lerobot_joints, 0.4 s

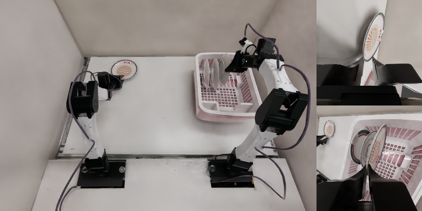R joints -14 107 95 -37 -35 -8, 469 -326 200, 62 43 -65, 26 -90 -34, 5. L joints 4 126 63 34 9 -85, 544 276 34, 87 -11 -49, 48 -6 87, 28. Camera -104 39 843, 48 0 -88, -1 -100 -1
{"right_j1.pos": -14.4, "right_j2.pos": 107.2, "right_j3.pos": 95.0, "right_j4.pos": -37.2, "right_j5.pos": -35.5, "right_j6.pos": -8.3, "right_grip.pos": 5, "left_j1.pos": 3.6, "left_j2.pos": 125.7, "left_j3.pos": 63.0, "left_j4.pos": 34.2, "left_j5.pos": 9.4, "left_j6.pos": -85.1, "left_grip.pos": 31}

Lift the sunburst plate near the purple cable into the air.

{"right_j1.pos": -17.7, "right_j2.pos": 107.9, "right_j3.pos": 86.0, "right_j4.pos": -26.8, "right_j5.pos": -38.8, "right_j6.pos": -8.8, "right_grip.pos": 0, "left_j1.pos": 3.6, "left_j2.pos": 130.1, "left_j3.pos": 68.6, "left_j4.pos": 31.5, "left_j5.pos": 9.0, "left_j6.pos": -85.6, "left_grip.pos": 27}
